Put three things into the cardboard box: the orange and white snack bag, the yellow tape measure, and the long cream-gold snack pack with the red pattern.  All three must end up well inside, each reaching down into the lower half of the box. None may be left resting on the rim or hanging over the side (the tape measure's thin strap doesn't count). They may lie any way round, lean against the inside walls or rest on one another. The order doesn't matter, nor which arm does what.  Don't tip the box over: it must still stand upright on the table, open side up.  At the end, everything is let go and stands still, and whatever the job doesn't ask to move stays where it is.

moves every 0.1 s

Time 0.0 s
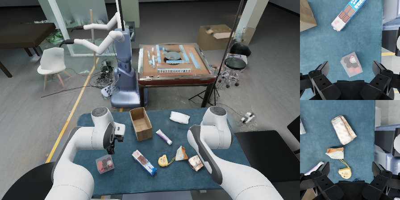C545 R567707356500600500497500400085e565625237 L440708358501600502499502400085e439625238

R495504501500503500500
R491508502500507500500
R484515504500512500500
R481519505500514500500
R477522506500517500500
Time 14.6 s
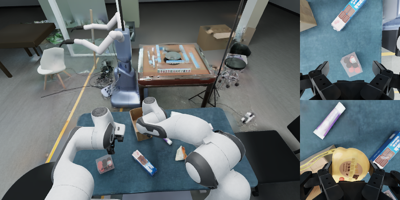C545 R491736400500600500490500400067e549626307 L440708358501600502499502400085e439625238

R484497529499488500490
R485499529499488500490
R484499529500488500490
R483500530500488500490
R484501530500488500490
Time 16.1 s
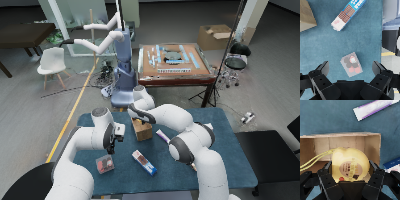C545 R476739429501600499531499405067e539647331 L440708358501600502499502400085e439625238

R495497505500497500490
R495496505
R497496504
R498496501
R499496499
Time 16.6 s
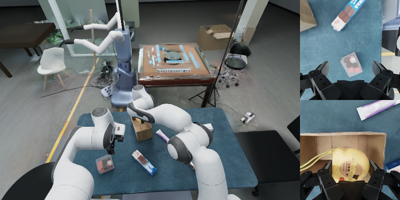C545 R475739430501600499532499405067e538649333 L440708358501600502499502400085e439625238

R499496499
R499496499
R499496499
R500498499
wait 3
R497509502
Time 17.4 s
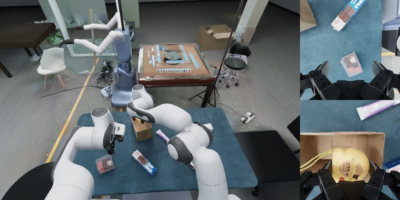C545 R474739430501600499533499405067e538650333 L440708358501600502499502400085e439625238

R495519503
R496531503
R498535503
R500535502
R500536501
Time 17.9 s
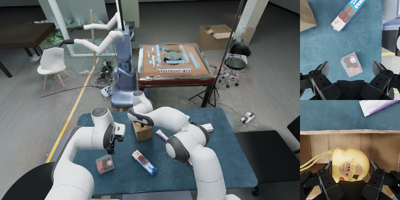C545 R473755430500600499533498406067e537655336 L440708358501600502499502400085e439625238

R499523501
R499523501
R499526502
R500525501
R500525502
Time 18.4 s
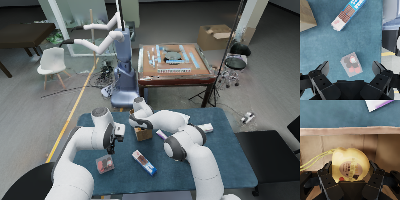C545 R473768430500600499533499406067e536661339 L440708358501600502499502400085e439625238

R500517502
R500521501
R499516502
R499510502
R499507502
